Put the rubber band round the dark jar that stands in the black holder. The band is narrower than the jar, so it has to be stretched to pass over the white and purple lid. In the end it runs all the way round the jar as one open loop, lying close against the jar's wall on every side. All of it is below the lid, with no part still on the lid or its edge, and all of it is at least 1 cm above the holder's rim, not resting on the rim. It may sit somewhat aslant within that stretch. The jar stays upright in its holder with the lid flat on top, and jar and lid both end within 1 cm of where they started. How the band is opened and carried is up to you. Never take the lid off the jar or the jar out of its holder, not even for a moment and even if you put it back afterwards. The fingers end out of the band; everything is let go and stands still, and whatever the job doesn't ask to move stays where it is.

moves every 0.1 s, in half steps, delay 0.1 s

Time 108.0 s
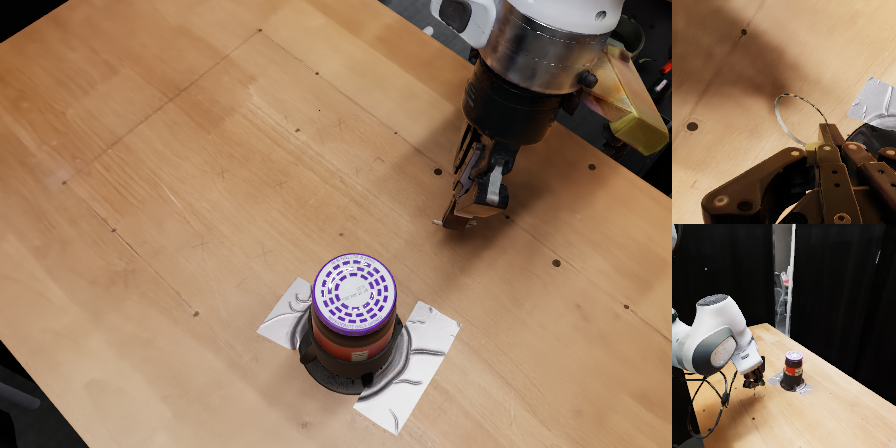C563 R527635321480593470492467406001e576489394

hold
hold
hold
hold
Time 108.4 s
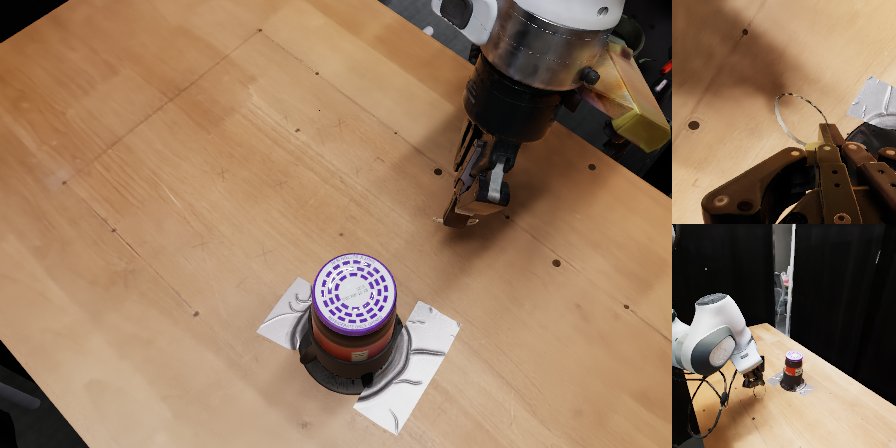C563 R527635321479593470492467406001e576489394

hold
hold
hold
hold
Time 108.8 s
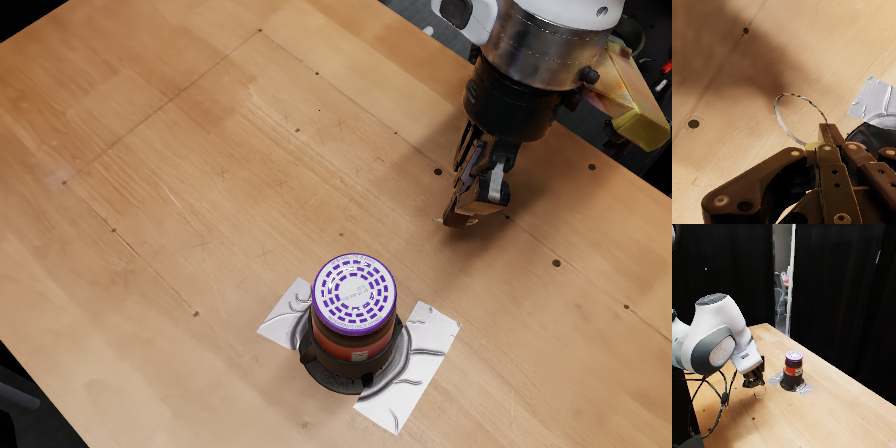C563 R527635322479593470493468406001e576489394

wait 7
R488502490490512500499
R475500481480522500499
R466502474469532501499
R466504472463536502499
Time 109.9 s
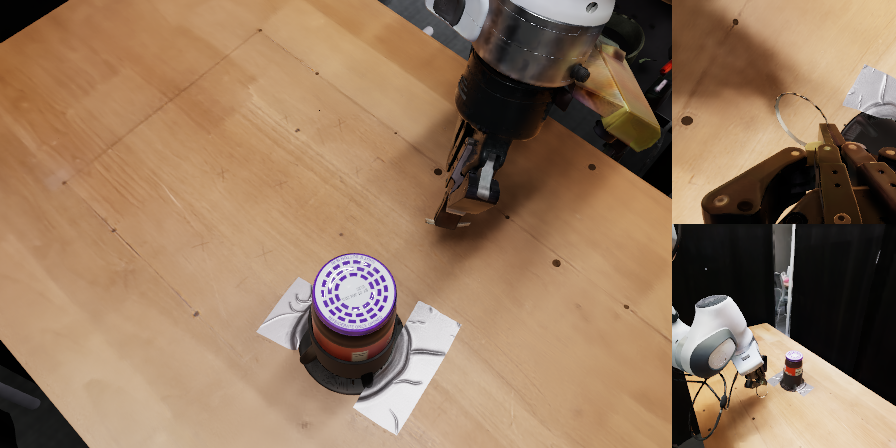C563 R524634321477591466488463408001e575490393

R471508470462540499499
R476508473464538500499
R485506479472530499500
R487504479474526499500
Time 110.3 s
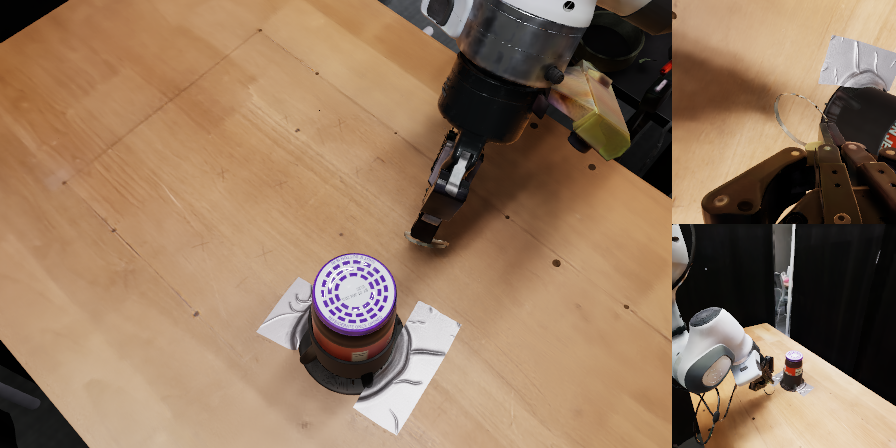C563 R519635317470584456473448419001e573495387

R487502479474526499500
R485500479472528499500
R491502482478520498500
R493504481478522498500
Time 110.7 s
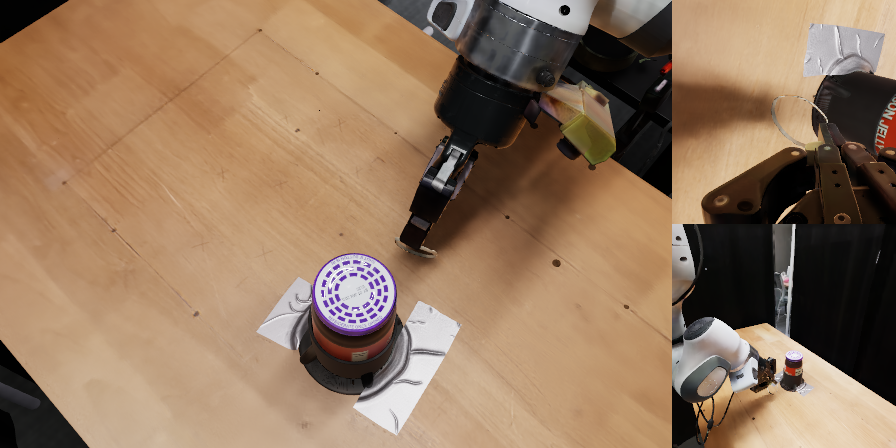C563 R516635316464579450465439429001e571499383

R492504478474524499500
R494502477472526499500
R500504478478518498500
R504504480484512497500
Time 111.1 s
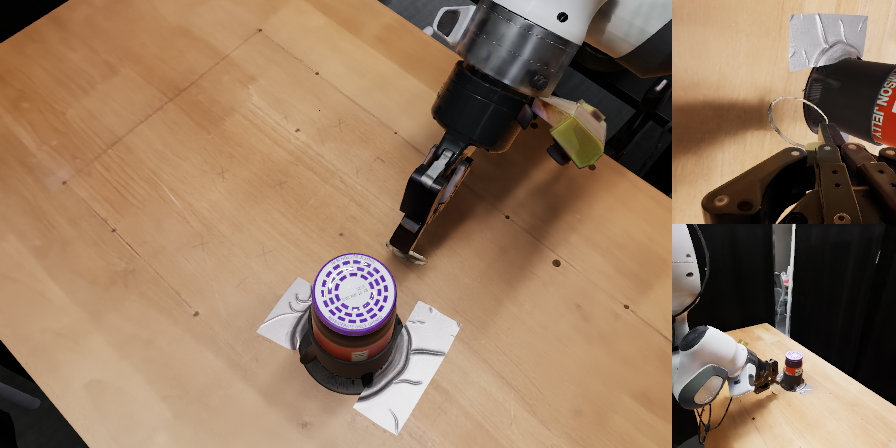C563 R514636315458574447459432439001e570503380

R505498483488508498500
R505494485490506498500
R507492485492504499500
R508494487492504497500
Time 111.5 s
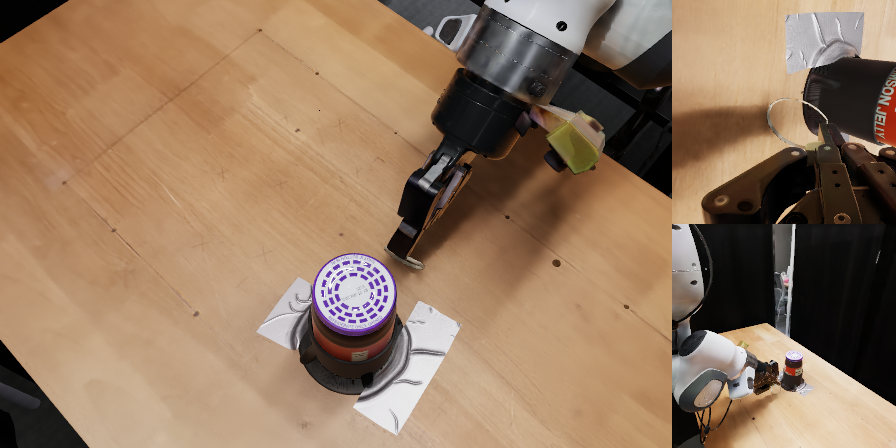C563 R514637314456572446458431442001e569505378

R508496489494504497500
R505498495
hold
hold
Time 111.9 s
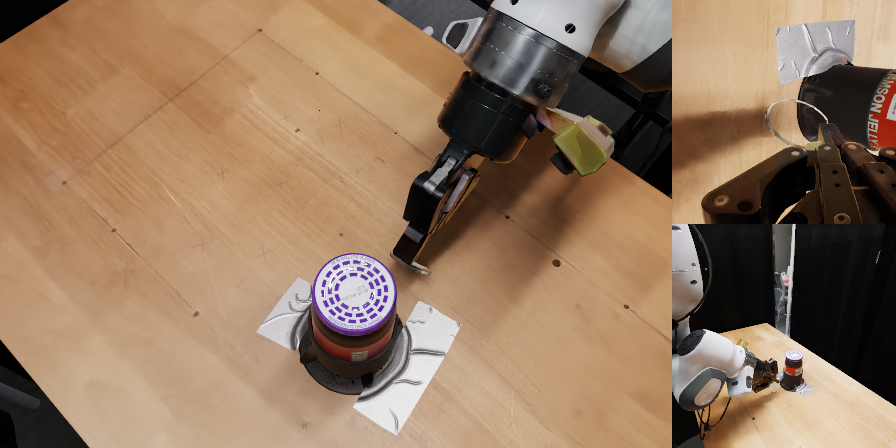C563 R515636313456571445456430444001e570505377

hold
hold
hold
hold
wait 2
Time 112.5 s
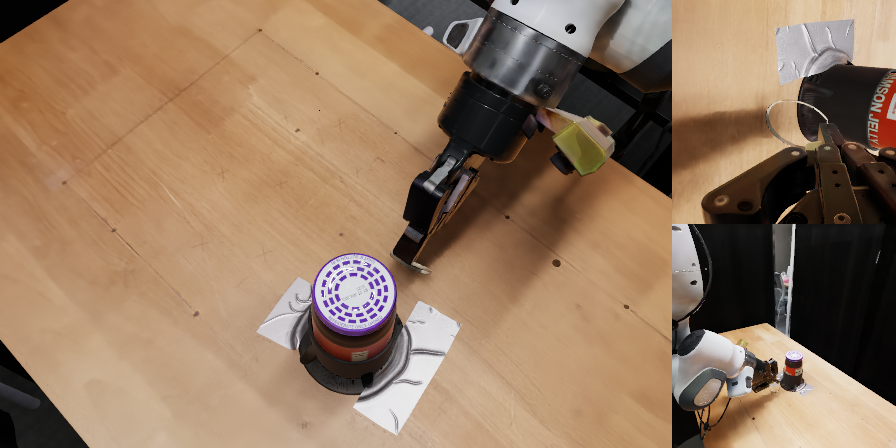C563 R515636313456571445455430445001e570505377

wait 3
R497506493
R492512486
R489516480
R486518477
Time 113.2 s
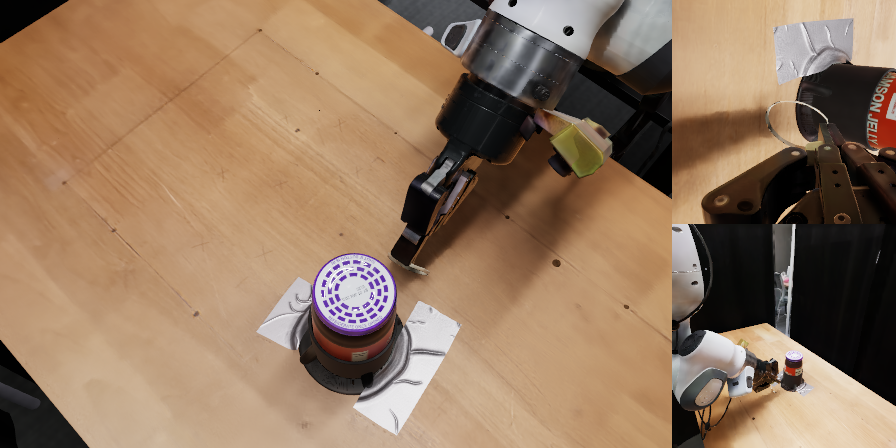C563 R514636312456571445456429445001e569506377

R486518477
R485516479
R491514484
R490512486
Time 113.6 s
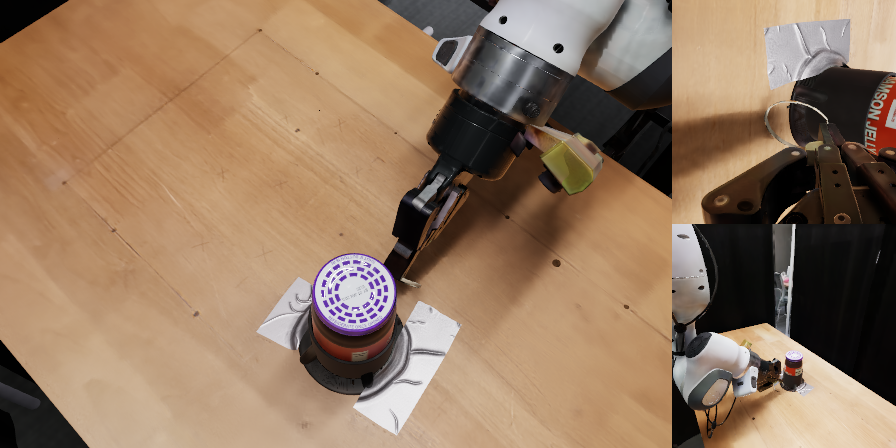C563 R512638309455570444457428445001e568508375

R490512486
R494512489
R494510489
R494510489
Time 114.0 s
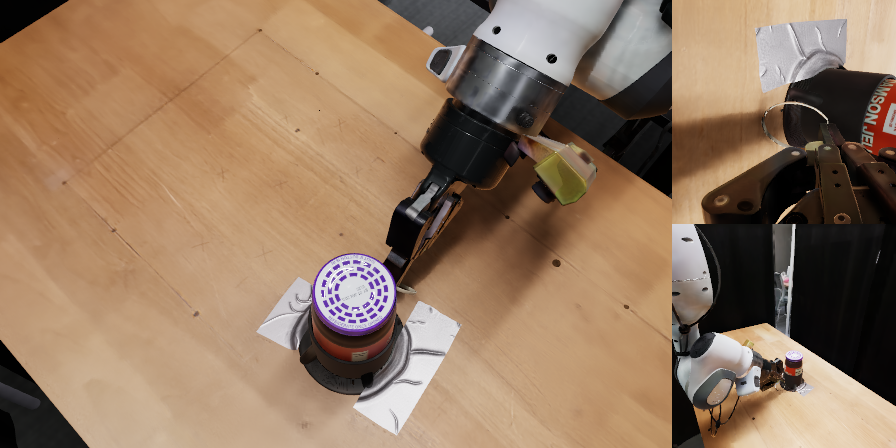C563 R511638307455569444457428446001e568510374

R495510491
R497510493
R498510498
R500510500
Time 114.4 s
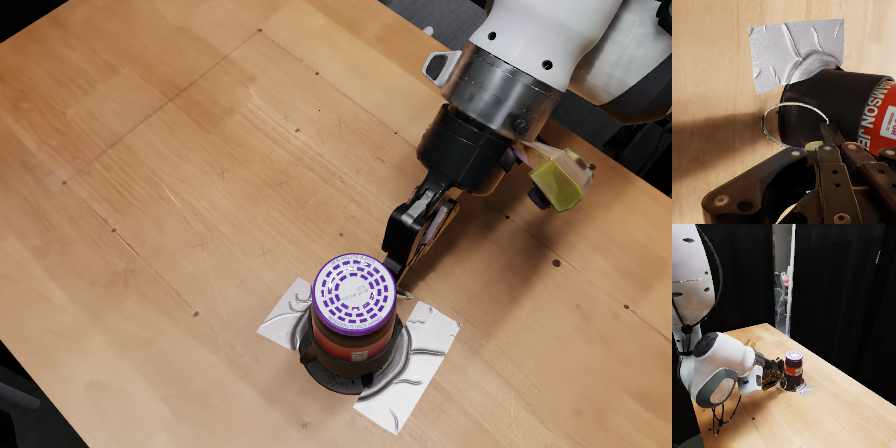C563 R510638306455569444457428446001e568510374

R502510500
R502508500
R502506500
hold
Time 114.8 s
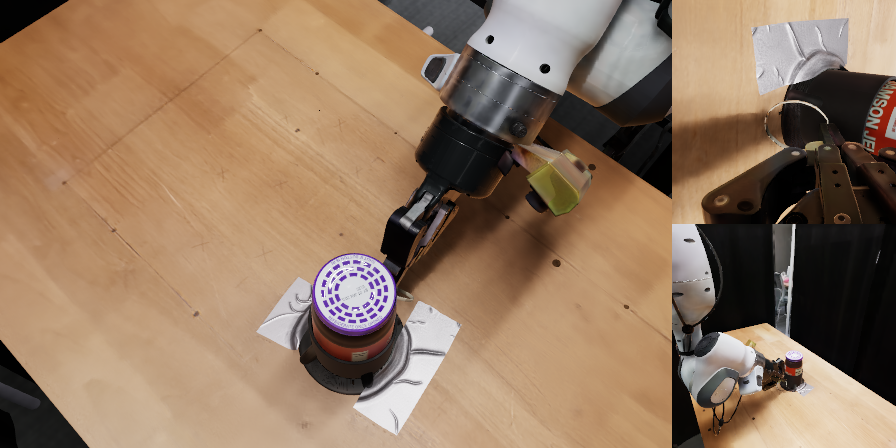C563 R510639306456570444456429445001e568510374

hold
hold
hold
hold
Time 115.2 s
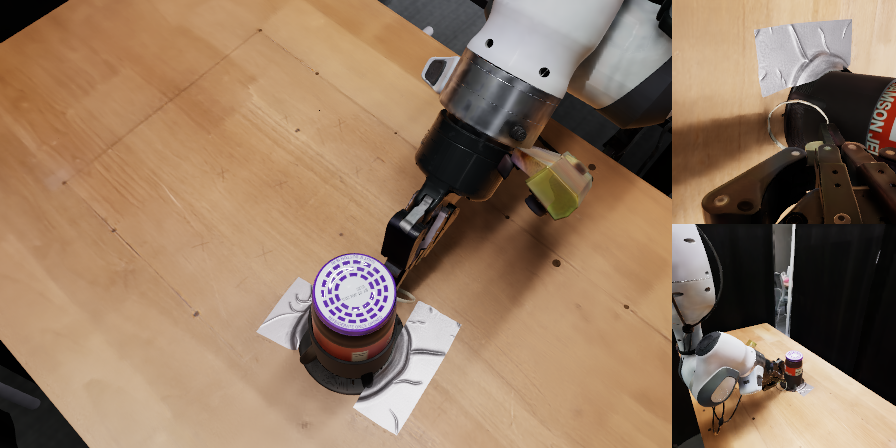C563 R510640306456571445456430445001e568510374

R498496502
R498496502
R498496502
hold
hold
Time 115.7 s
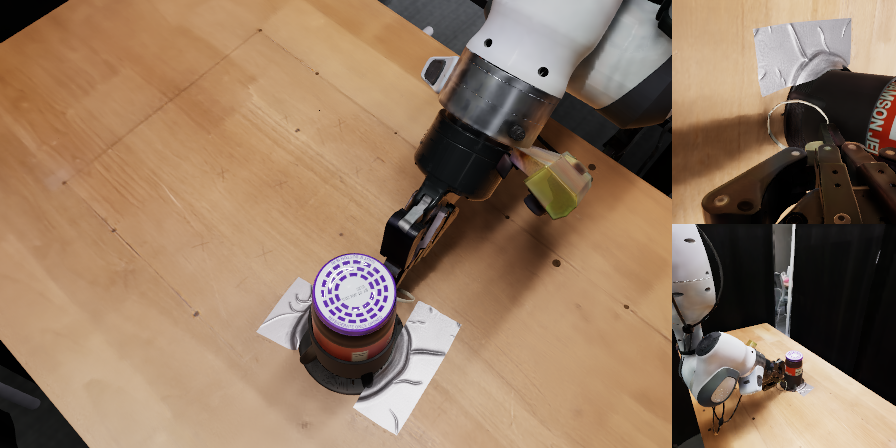C563 R510640306456571445455430445001e567510374

hold
hold
R508502510500498500514
R517506519500498500511
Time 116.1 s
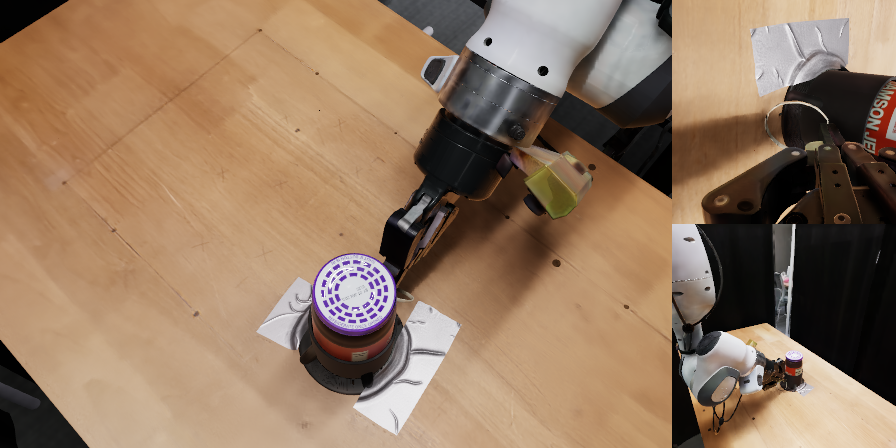C563 R510640306456571445455430445002e567510374

R520514522500498500508
R521518520
R516514515
R509516508
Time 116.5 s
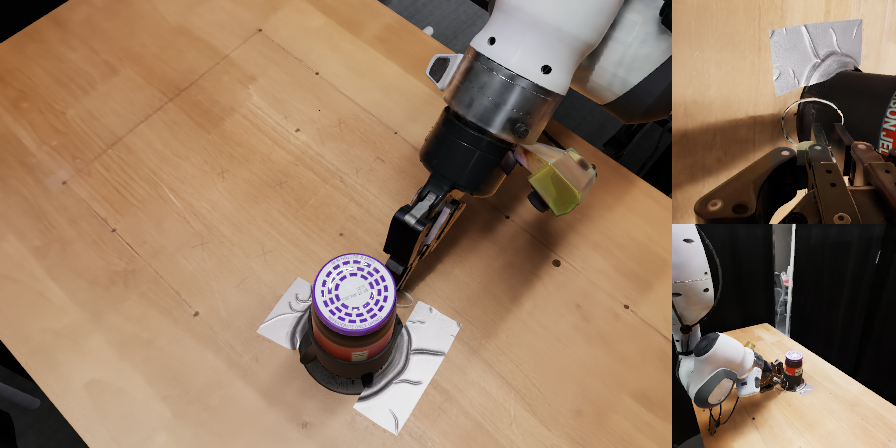C563 R512641308457573446454431444012e567510374

R502518502497498506500
R498520498497498506500
R497520495495498505500
R494520491495498505500
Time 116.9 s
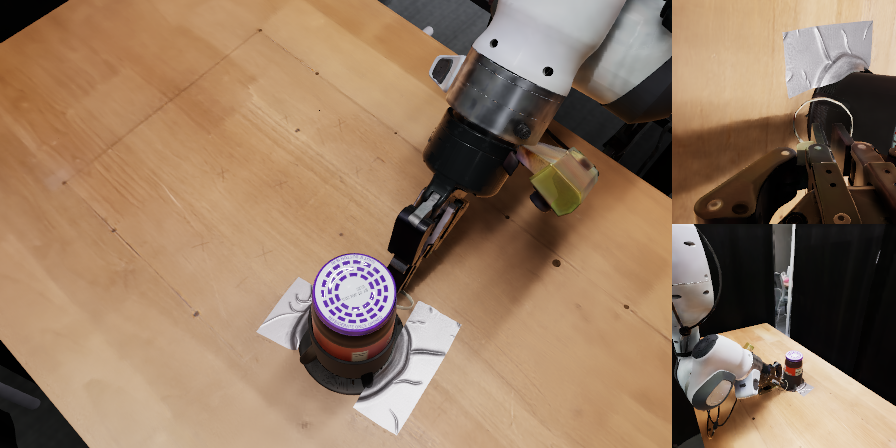C563 R513643309458573447454432443012e567511374

R490520486495498507500
R488518486495498507500
R488516488495500507500
R490512490495500507500
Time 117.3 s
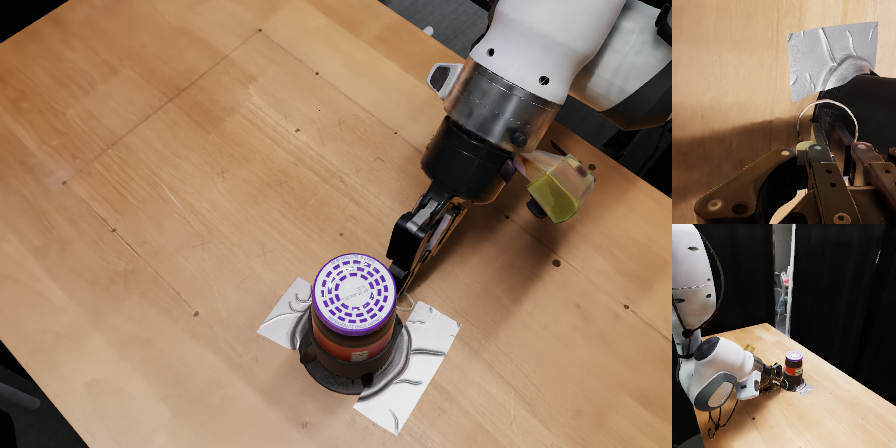C563 R512645308458573447454432443012e567512373

R493508493495500505500
R495506495495498505500
R495506495495498505500
R494508497497498506500
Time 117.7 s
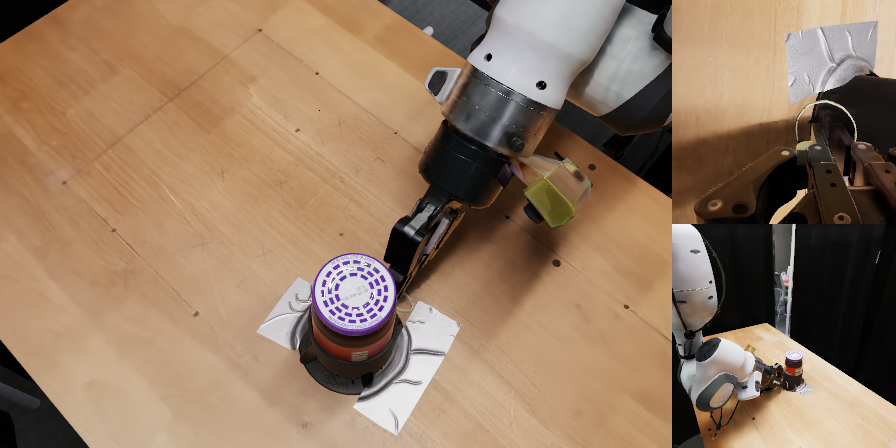C563 R512645307457572446454431444012e566514373

R496508497
R496504497
hold
R498496500
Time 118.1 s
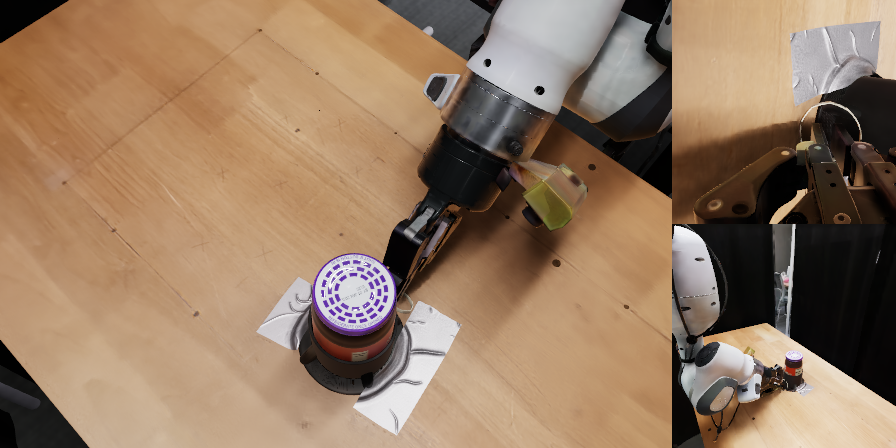C563 R511647307456571445456430445012e565516371

R500496502
R502496502
R502496502
R502498502
